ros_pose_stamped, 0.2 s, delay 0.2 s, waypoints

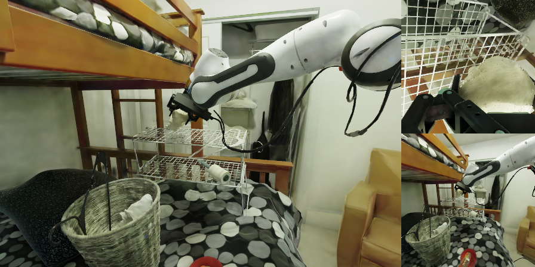R 844 189 468, 69 12 -71, 36 80 49, 76. Camera 57 534 590, 84 -49 -22, -50 -86 0
pose: {position: {x: 0.8444, y: 0.1890, z: 0.4684}, orientation: {x: 0.269, y: 0.884, z: 0.174, w: 0.340}}
gripper: {position: 0.0760}

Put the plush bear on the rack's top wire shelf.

pose: {position: {x: 0.8857, y: 0.1478, z: 0.4628}, orientation: {x: 0.208, y: 0.874, z: 0.169, w: 0.406}}
gripper: {position: 0.0357}
